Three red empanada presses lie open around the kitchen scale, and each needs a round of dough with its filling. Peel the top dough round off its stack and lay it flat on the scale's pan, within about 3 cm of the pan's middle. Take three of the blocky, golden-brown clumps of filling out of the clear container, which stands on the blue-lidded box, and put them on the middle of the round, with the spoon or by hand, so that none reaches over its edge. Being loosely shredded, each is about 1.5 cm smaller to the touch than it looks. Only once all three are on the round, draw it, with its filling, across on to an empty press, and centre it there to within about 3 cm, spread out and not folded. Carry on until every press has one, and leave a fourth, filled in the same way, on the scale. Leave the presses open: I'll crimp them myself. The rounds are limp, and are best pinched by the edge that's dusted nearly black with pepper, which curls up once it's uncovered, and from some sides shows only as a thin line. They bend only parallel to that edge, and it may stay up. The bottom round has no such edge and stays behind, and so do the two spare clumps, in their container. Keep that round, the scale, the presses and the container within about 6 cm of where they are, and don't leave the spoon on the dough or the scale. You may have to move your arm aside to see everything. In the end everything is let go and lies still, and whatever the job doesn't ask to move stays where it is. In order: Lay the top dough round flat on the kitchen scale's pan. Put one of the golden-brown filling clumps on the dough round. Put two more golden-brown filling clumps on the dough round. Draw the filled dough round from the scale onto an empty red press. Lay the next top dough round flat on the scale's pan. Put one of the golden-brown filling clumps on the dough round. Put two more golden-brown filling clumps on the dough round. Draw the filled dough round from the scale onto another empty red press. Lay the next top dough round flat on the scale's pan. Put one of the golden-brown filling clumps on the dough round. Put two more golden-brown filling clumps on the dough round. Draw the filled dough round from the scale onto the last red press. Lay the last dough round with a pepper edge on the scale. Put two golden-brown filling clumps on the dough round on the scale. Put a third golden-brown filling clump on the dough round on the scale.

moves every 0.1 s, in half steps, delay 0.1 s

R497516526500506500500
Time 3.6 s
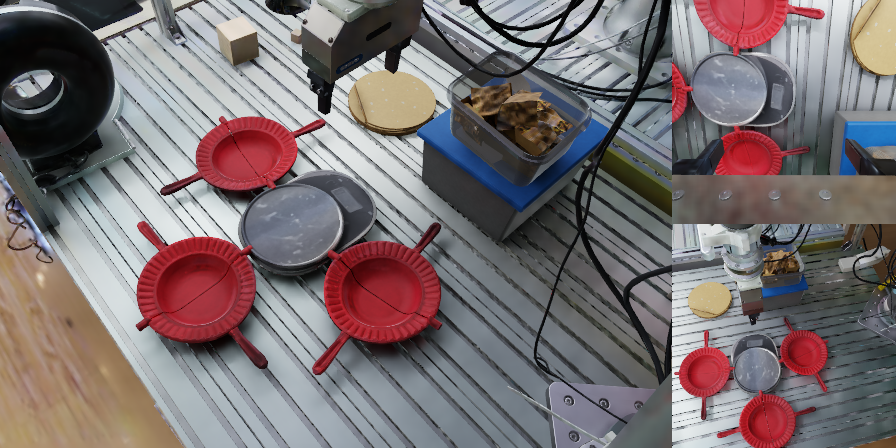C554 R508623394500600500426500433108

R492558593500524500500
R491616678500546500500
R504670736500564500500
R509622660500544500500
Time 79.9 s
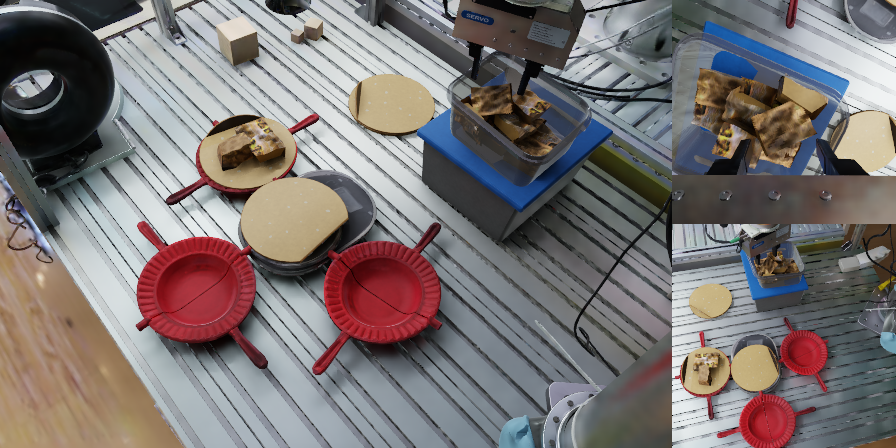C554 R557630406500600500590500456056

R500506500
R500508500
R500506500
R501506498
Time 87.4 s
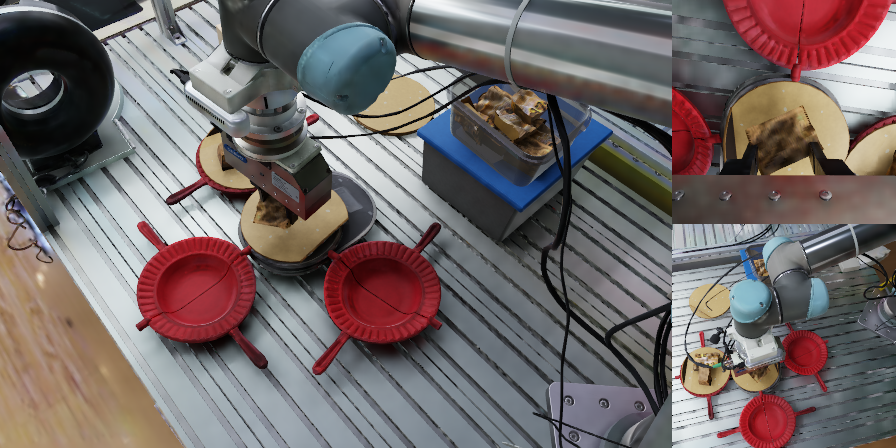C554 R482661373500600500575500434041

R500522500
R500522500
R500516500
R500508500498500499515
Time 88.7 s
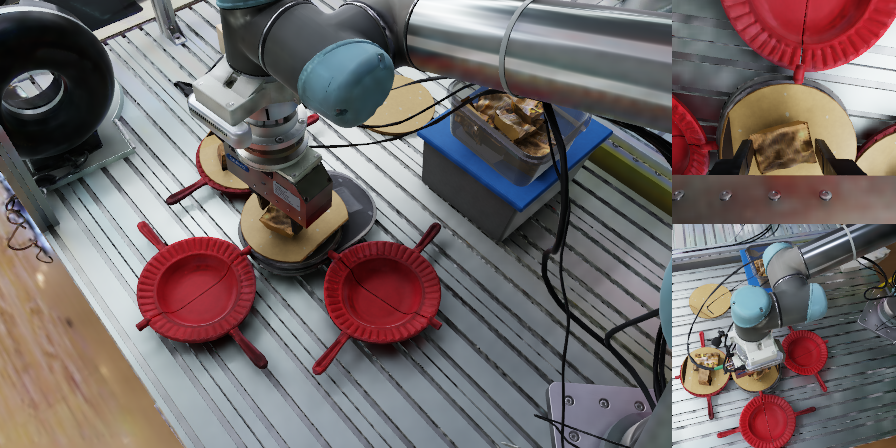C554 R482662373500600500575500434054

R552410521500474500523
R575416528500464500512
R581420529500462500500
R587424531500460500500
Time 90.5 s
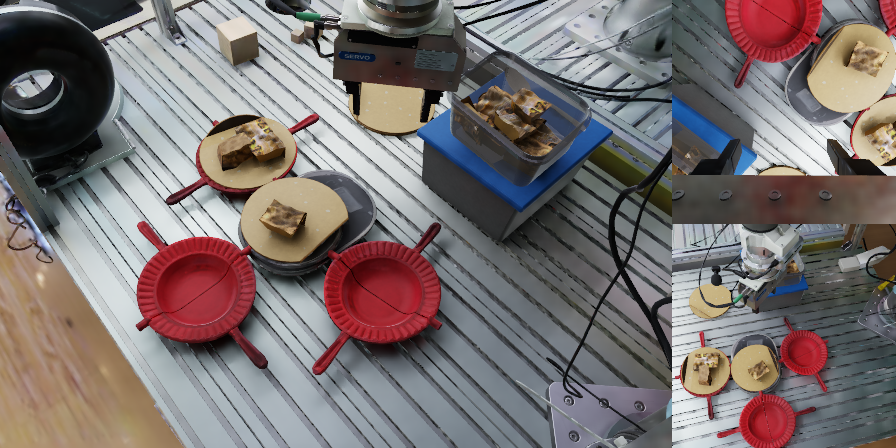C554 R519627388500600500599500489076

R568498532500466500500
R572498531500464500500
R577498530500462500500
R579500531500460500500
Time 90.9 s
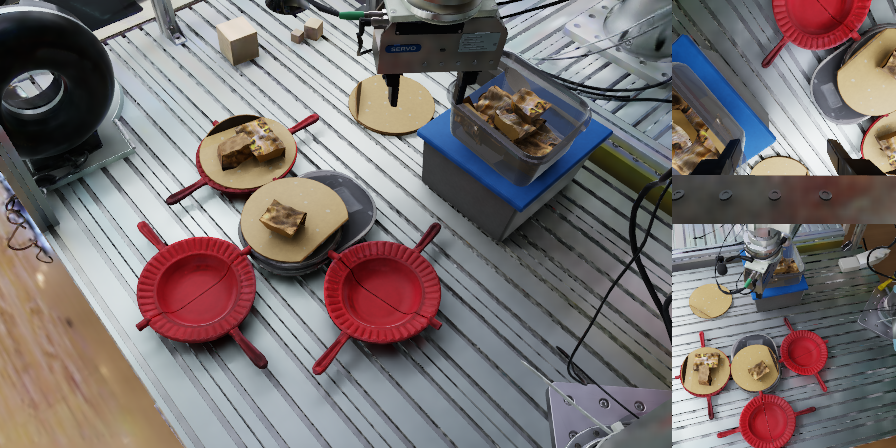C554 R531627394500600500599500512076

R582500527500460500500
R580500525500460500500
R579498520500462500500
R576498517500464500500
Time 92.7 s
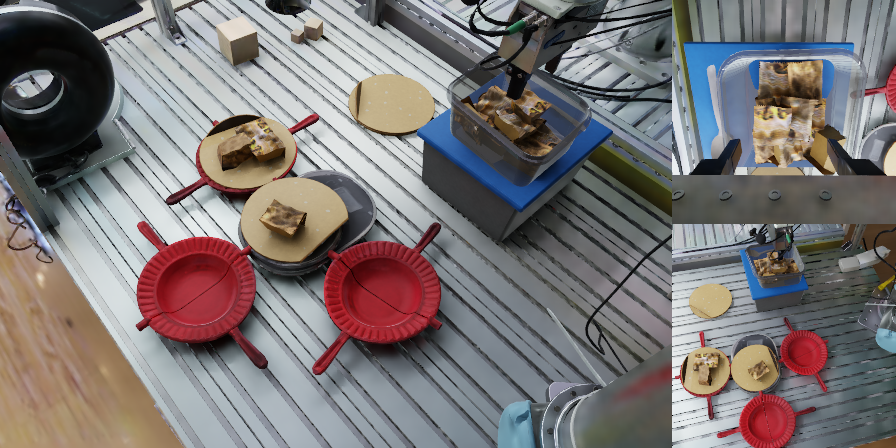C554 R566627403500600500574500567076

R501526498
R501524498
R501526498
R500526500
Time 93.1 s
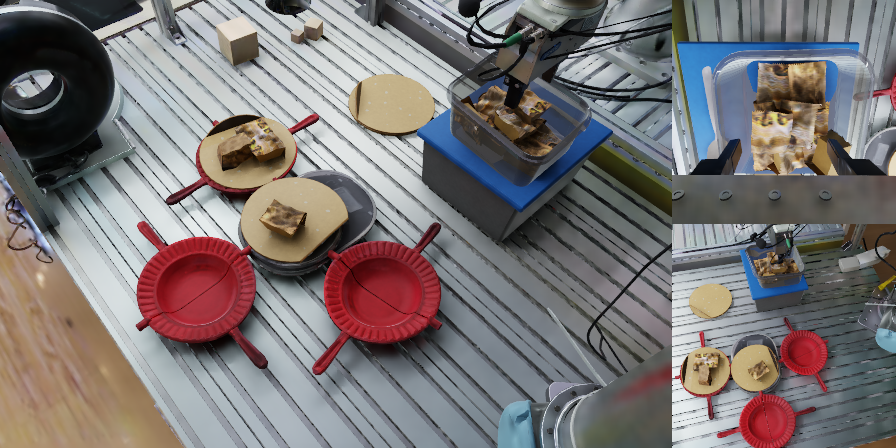C554 R567631402500600500574500567076

R500526500
R500528500
R500526500
R500526500
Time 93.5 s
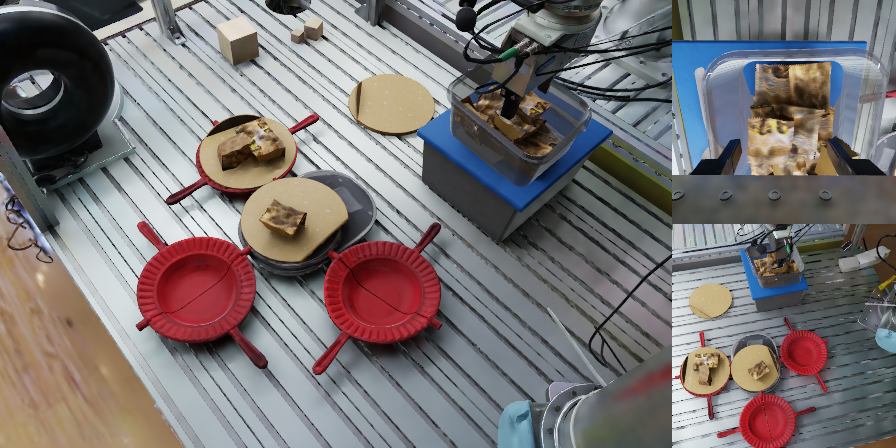C554 R567636402500600500574500567076

R500528500
R501524498
R500518500
R500514500
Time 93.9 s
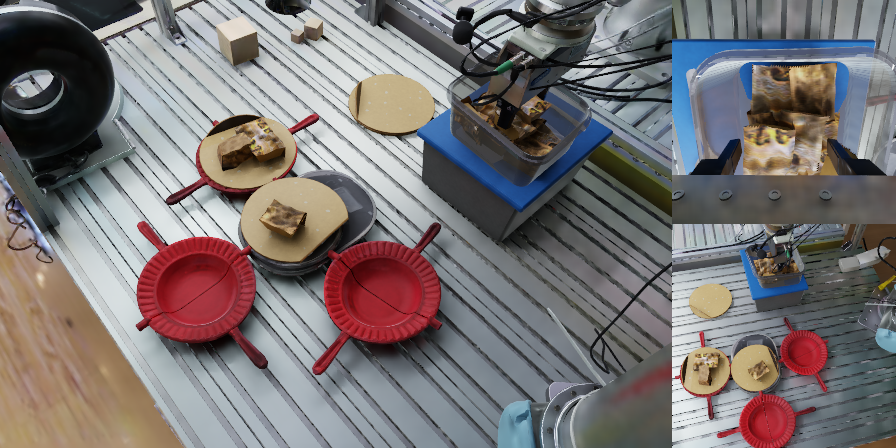C554 R567640402500600500574500567076

R500512500498500499460
R500506500498500499460
R500502500500500500460
R500500500500500500460
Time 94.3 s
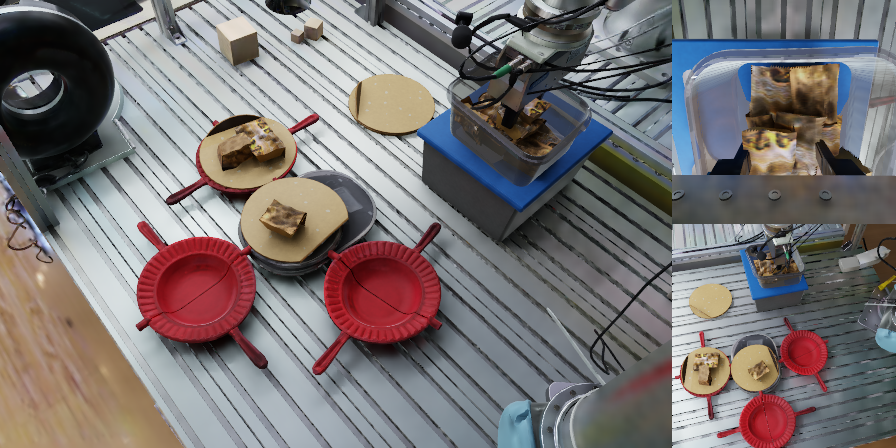C554 R567642403500600500574501567051

R500500500500500500460
R500500500500500500460
R500500500501500498460
R500462500
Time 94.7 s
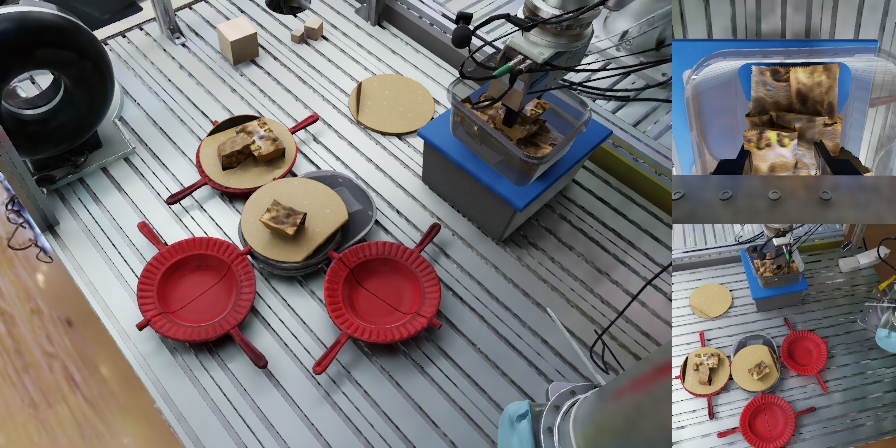C554 R567642403500600500574500567050

R501424498
R476396495500490500490
R453396489500480500490
R424404481500468500490
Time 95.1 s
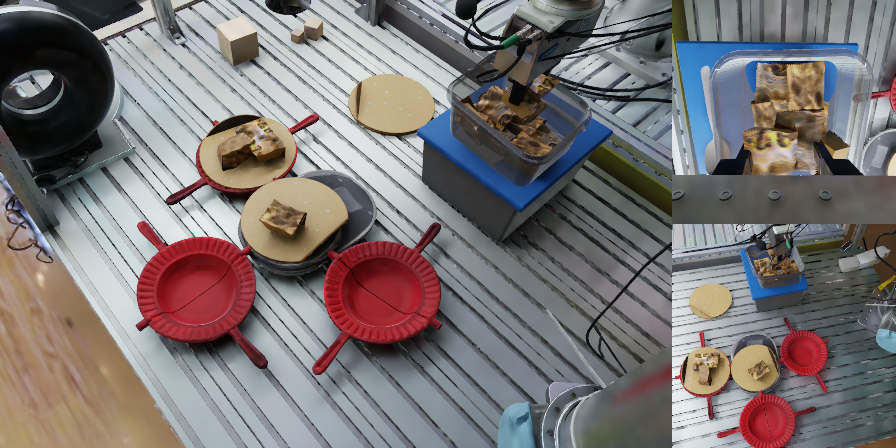C554 R565628402500600499572500569049

R413414477500462500490
R405420475500458500490
R405420475500456500490
R440450483500472500490
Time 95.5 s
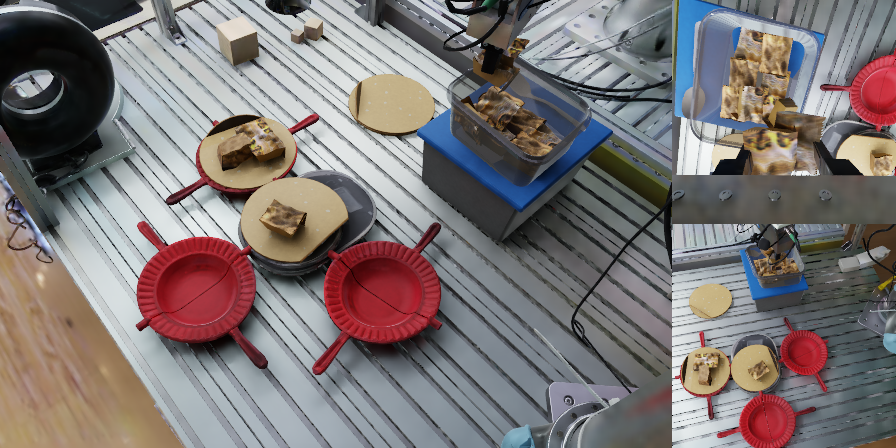C554 R549612398501600500553500585049

R475480493500488500490
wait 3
R493506502500496500490
R473524507500482500490
R441550508500460500490
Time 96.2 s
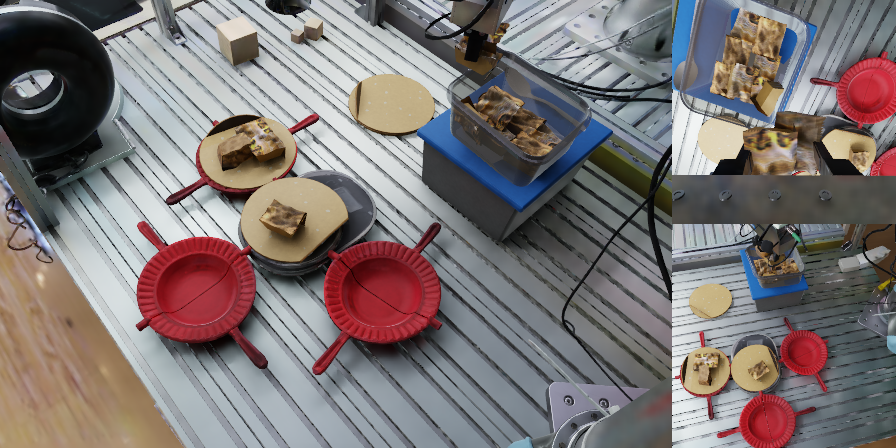C554 R543608396500600500544500590049

R413576506500440500490
R390598500500424500490
R374614491500414500490
R363622476500408500490
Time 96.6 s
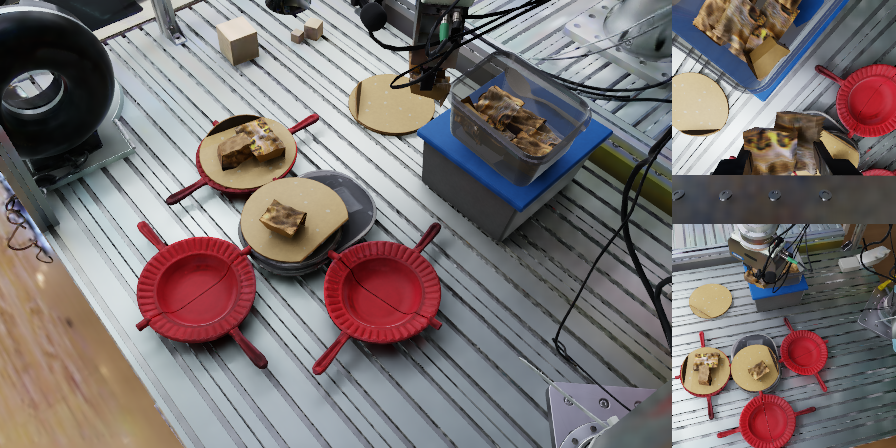C554 R526622397500600500506500600049

R363624461498408499490
R371622449498410499490
R385614442498418499490
R404598442500428500490
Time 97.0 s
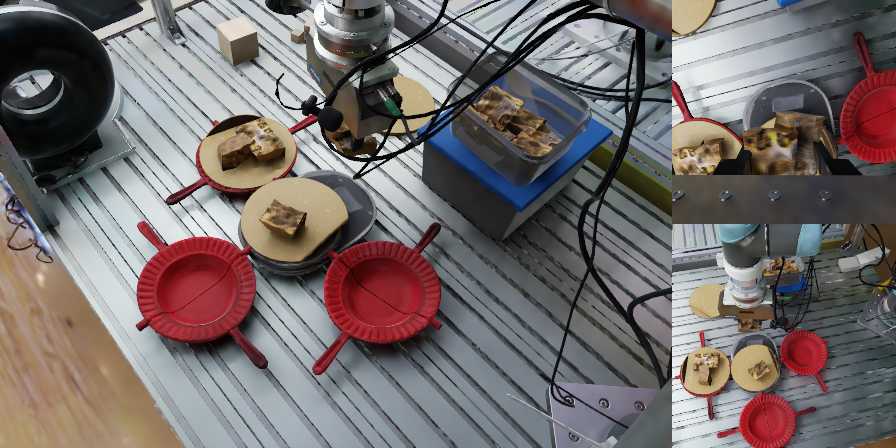C554 R502645390500600500451500587049

R429576451500446500490
R455548467500466500490
R482522484500486500490
R495506495
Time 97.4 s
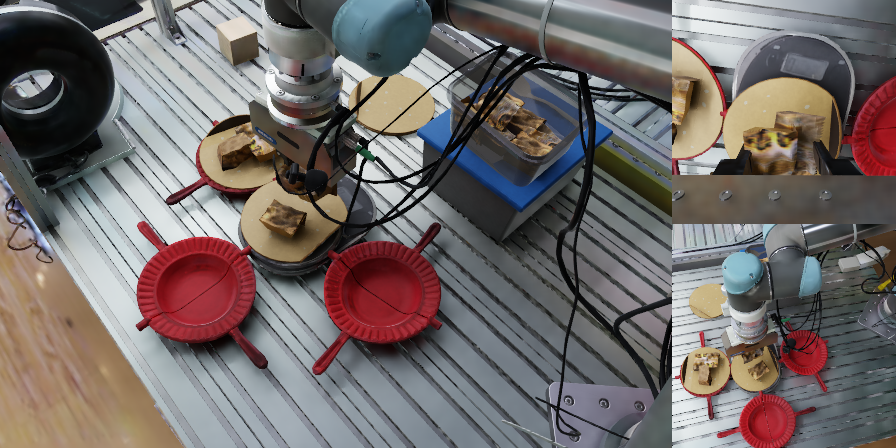C554 R490657382500600500426500567049

hold
hold
hold
R501512498
R501524498
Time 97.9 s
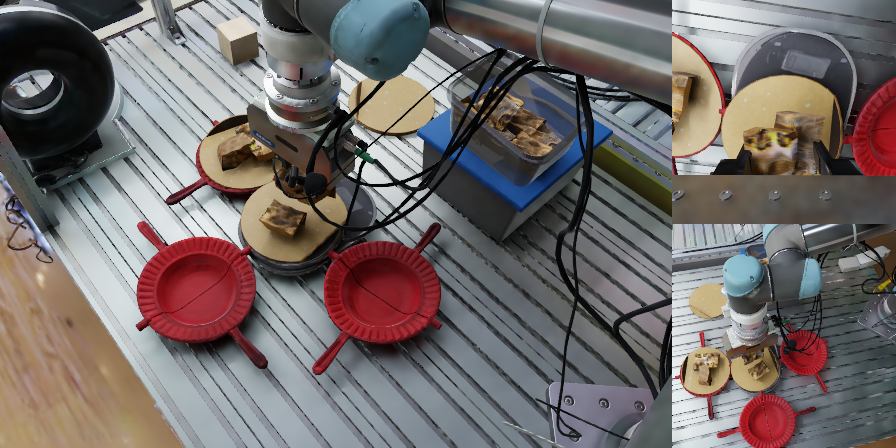C554 R490658382500600500426500567049

R500522500
R498524499
R498528499
R501524498
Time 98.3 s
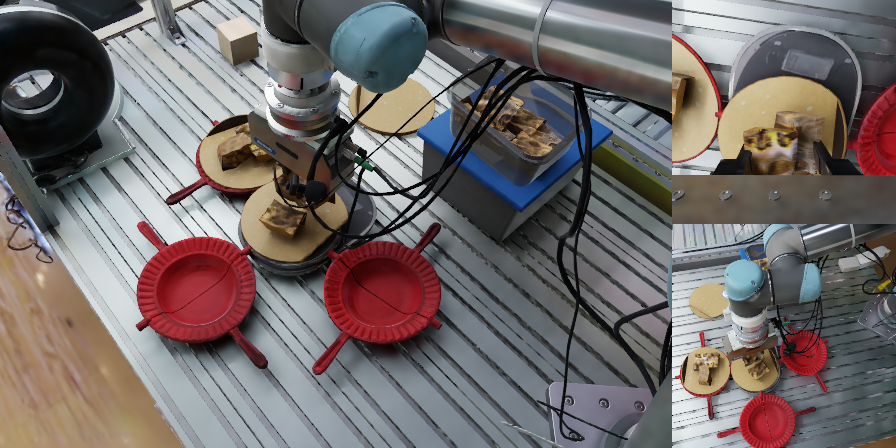C554 R489662382500600500425500567049

R500522500
R500522500
R500524500
R501518498
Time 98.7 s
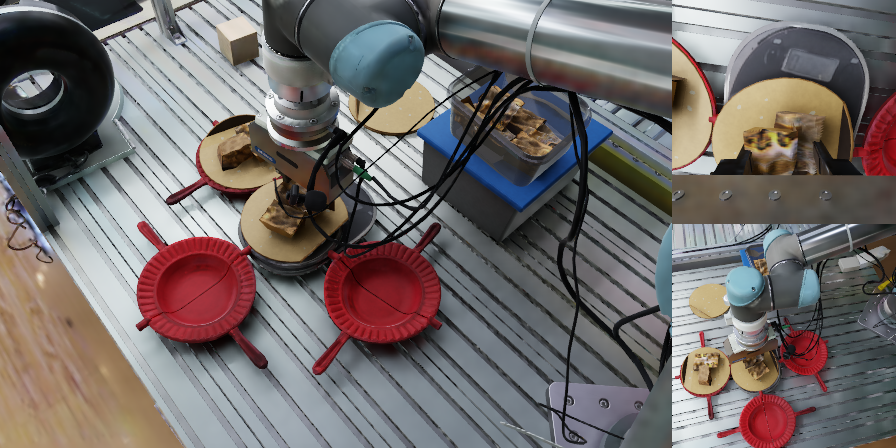C554 R489666382500600500425500567049

R501512498498500499515
R502508499498500499515
R502506499498500499512
hold
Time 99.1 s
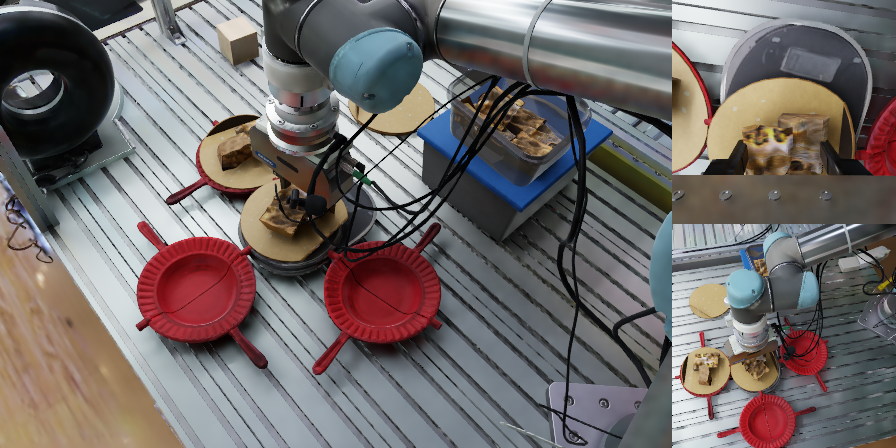C554 R489667382500600500425500567061

hold
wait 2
R504472495
R505442489
R520422466500500500467
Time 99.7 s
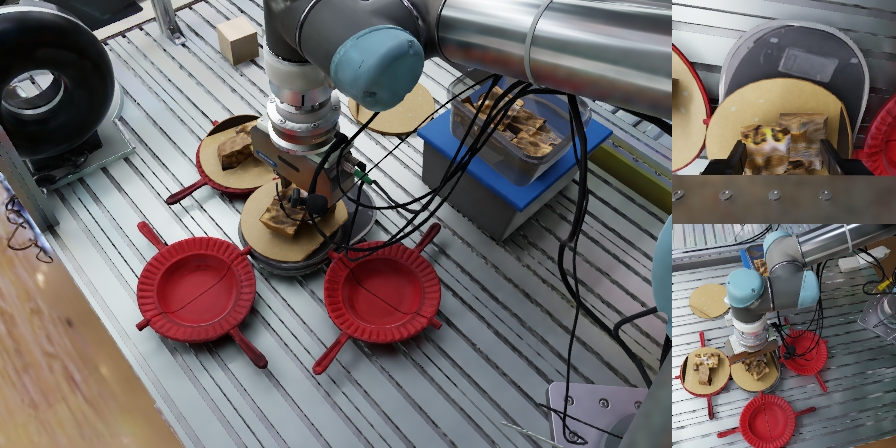C554 R490665381500600499425501567063

R532426445500500500467
R526456453500500500481
R510482480
hold
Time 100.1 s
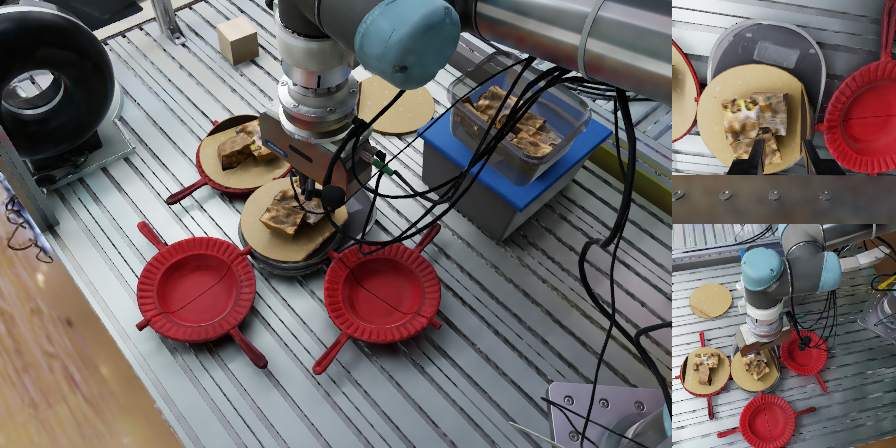C554 R494654374500600499425500567031

hold
R503508490
R507516483
R509518482
R509516484
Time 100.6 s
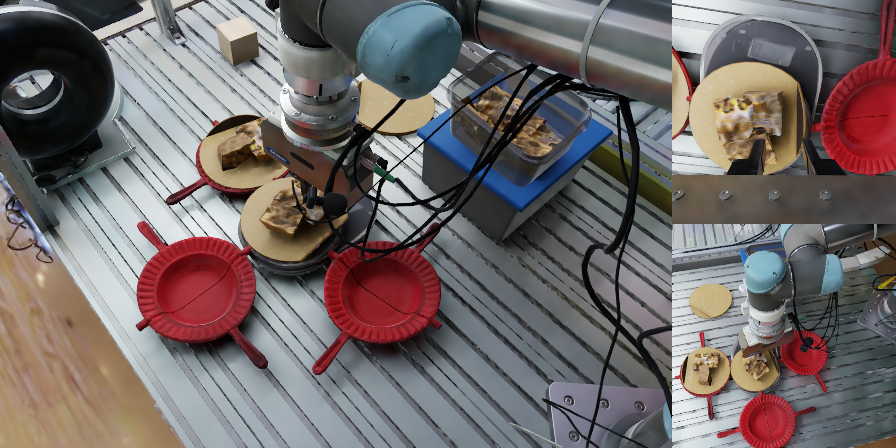C554 R495656372500600499425501567031

R509516482
R509516482
R508518486
R506522487
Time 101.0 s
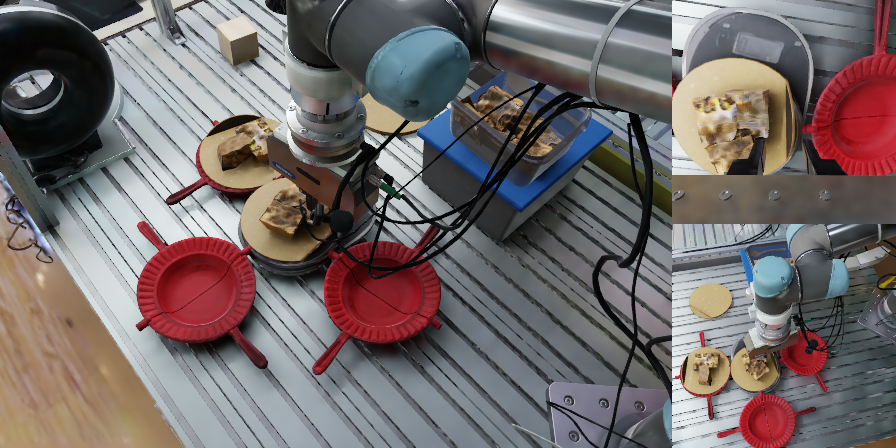C554 R497659369500600499425501567031

R505520489
R502522492
R501526496
R501526498
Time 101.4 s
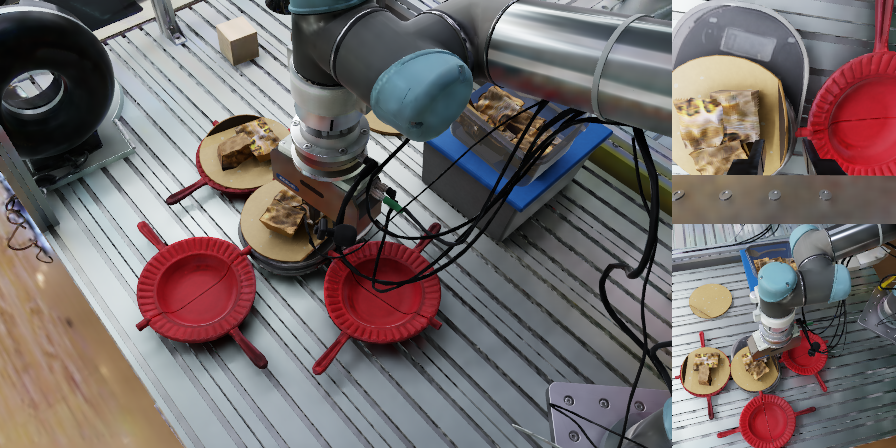C554 R498663368500600499425501567031

R501526498
R500528500
R500526500
R500518500
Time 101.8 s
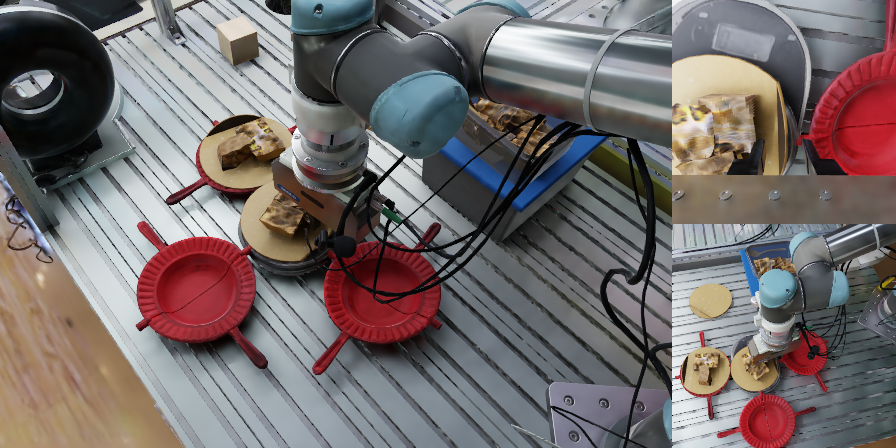C554 R498668368500600499425501567031

R500512500
R500508500502498501468
R500504500502498501468
R500500500500498500483
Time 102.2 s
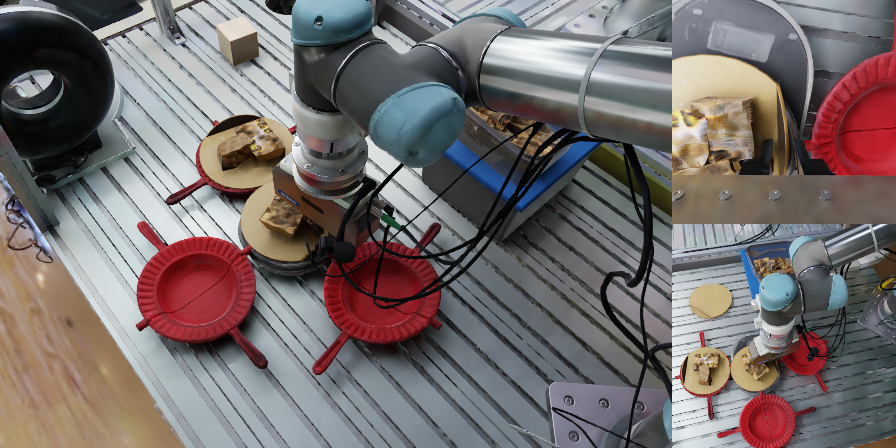C554 R498671368500600500425500566009

hold
hold
hold
R508496494
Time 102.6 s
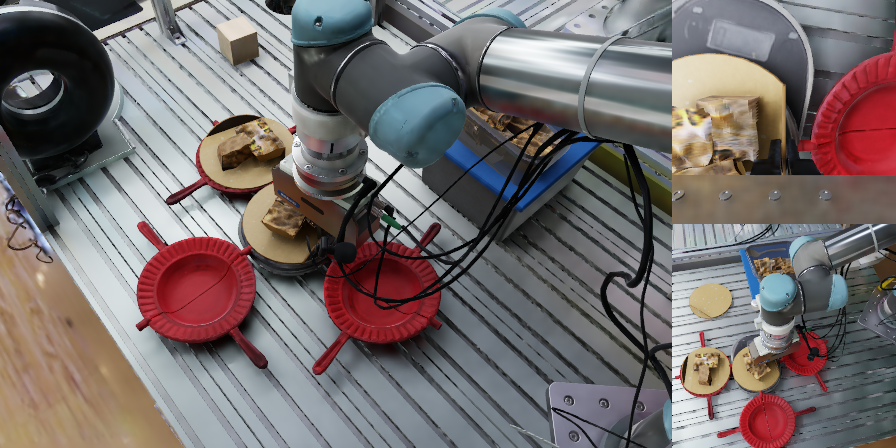C554 R498671367500600499425500566002

R517492484
R520492481
R522492481
R522494481
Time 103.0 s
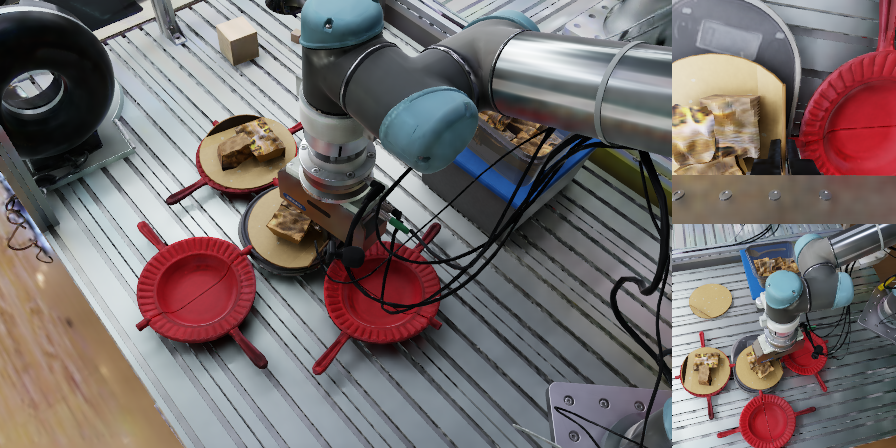C554 R500670365500600500425500566002

R522494481
R522496481
R524498482
R522498481
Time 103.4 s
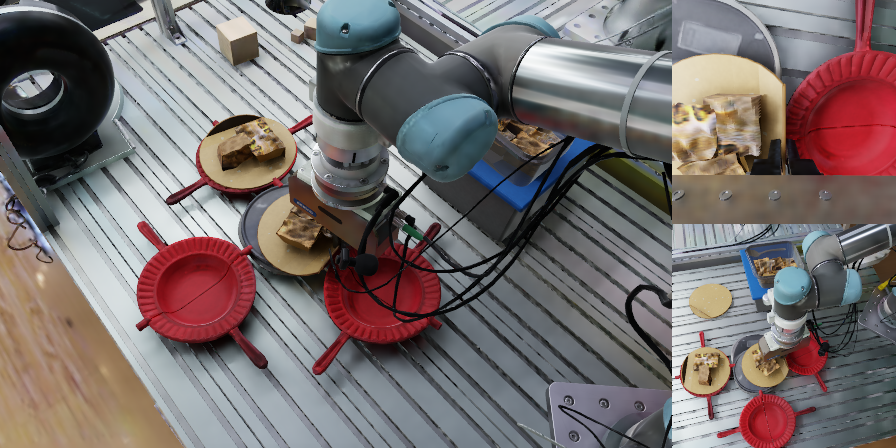C554 R504669362500600500425500566002

R520498481
R522498479
R522500481
R522500481
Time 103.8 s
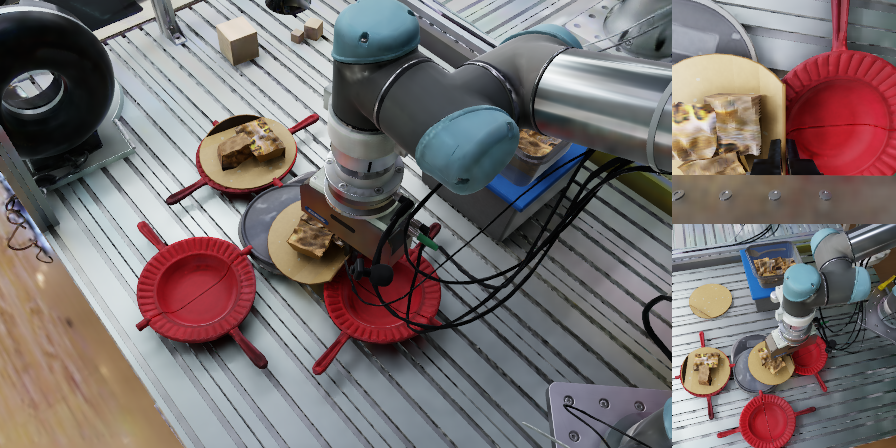C554 R508668358500600500425500566002

R522500479
R522500481
R522500481
R522502481
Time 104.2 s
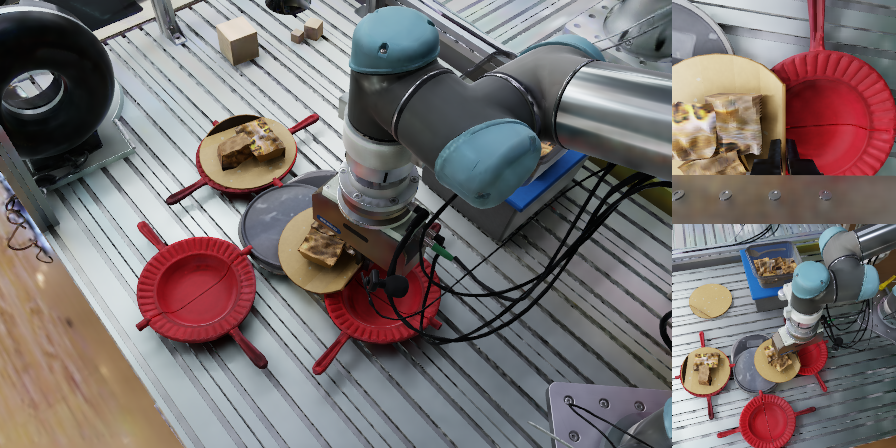C554 R512668355500600500425500566002

R520500481
R522500481
R522500479
R522500481
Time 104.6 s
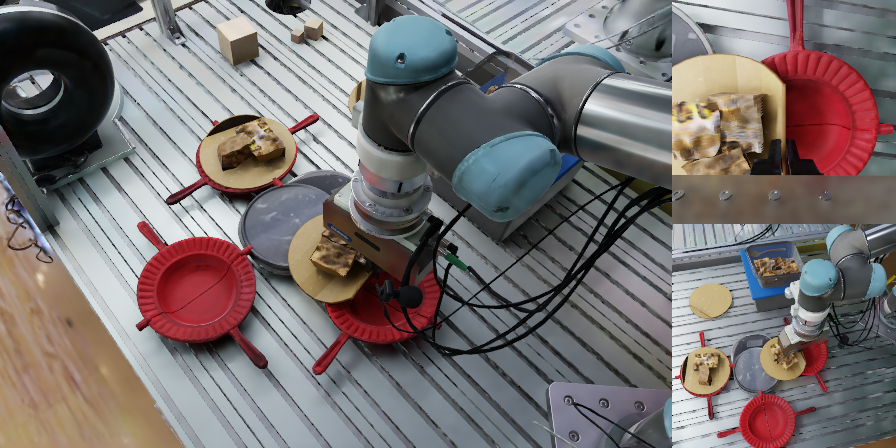C554 R516668352500600500425500566002

R520500481
R522500479
R522500481
R522500481
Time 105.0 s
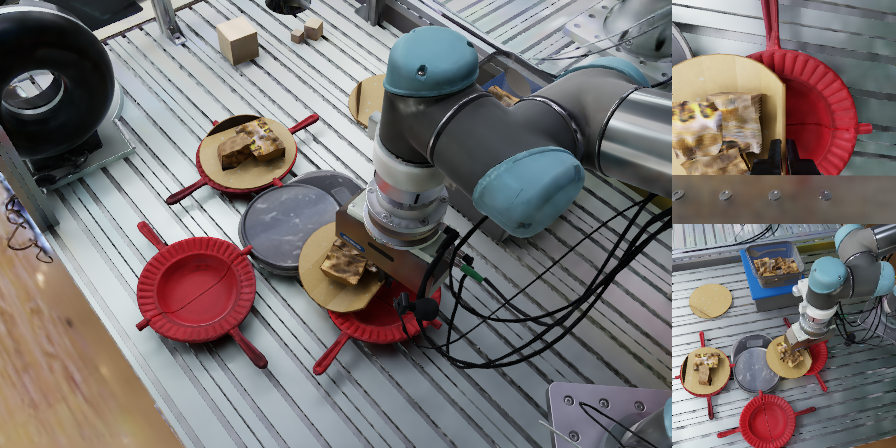C554 R519668348500600500425500566002

R522502481
R522502481
R522504481
R522504479
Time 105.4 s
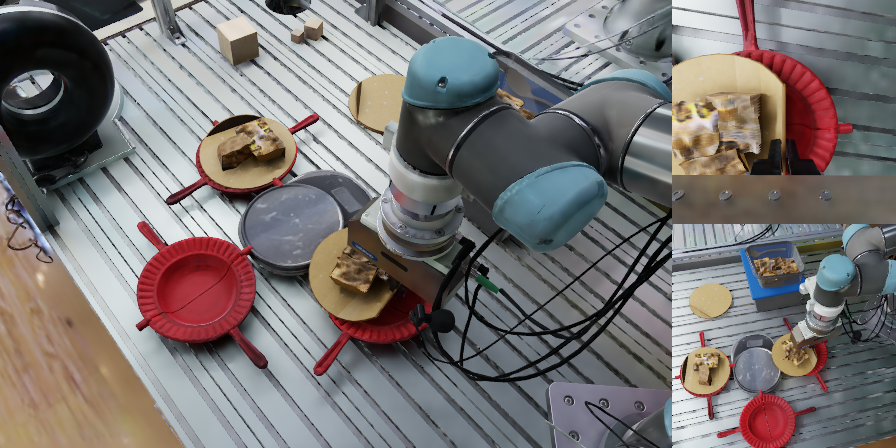C554 R523669345500600500425500566002

R519506483
R516506486
R516508486
R519510485
